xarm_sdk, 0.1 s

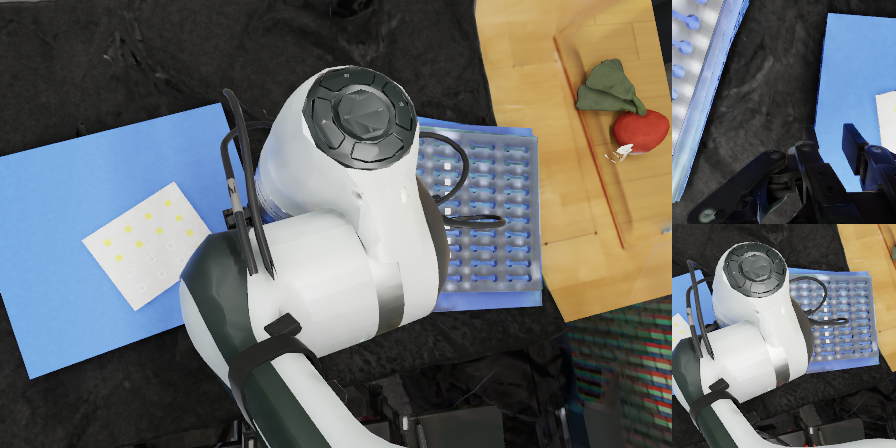R 517 157 103, -4 2 -100, -47 88 4, 21. Camera 448 238 720, 10 -25 -96, 5 -96 26
arm.set_servo_cartesian([516.7, 156.6, 102.6, 177.8, -1.7, -152.0])
arm.set_gripper_position(213)

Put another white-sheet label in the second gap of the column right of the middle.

arm.set_servo_cartesian([493.7, 226.1, 87.8, 179.9, -0.1, -145.3])
arm.set_gripper_position(215)
